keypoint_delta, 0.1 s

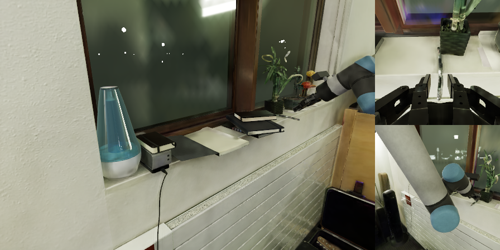R 490 226 946, -47 64 60, 78 0 62, 28. Camera 288, -1 30 95, 100 2 0

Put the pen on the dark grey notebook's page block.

R497504504496499497503500502
